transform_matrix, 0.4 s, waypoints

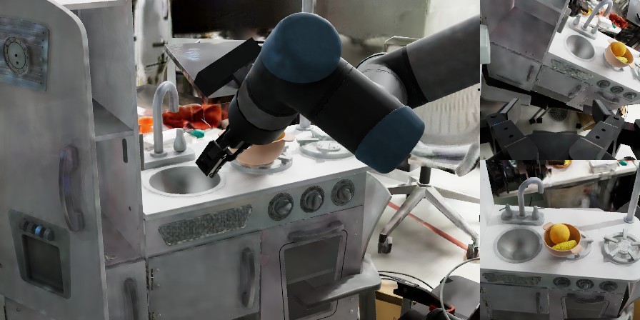R 461 210 475, 67 -33 -67, -12 -93 34, 85. Camera -196 916 835, 63 -69 -36, -74 -67 0
matrix: 0.737 -0.121 0.665 0.461 0.146 -0.932 -0.332 0.210 0.660 0.342 -0.669 0.475; gripper: 0.085

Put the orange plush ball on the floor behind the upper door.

matrix: 0.903 -0.046 0.428 0.598 0.114 -0.933 -0.341 0.145 0.415 0.357 -0.837 0.462
